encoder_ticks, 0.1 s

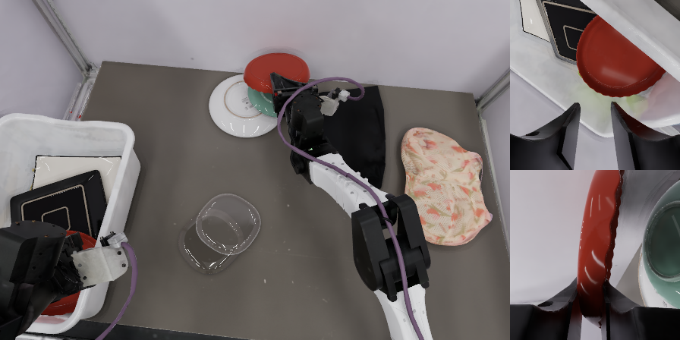R joints 25 150 114 30 15 89, 662 4 132, 98 19 -12, -11 -5 -99, 16. L joints -14 49 58 -75 -20 54, 170 354 213, 45 25 -86, -77 -37 -51, 35. Camera 124 4 770, 41 4 -91, 10 -99 1
2334,3752,3349,2388,2216,3065,16,1888,2605,2712,1194,1820,2668,35

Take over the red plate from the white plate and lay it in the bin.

2334,3752,3349,2388,2216,3065,0,1803,2570,2630,1386,1732,2718,40
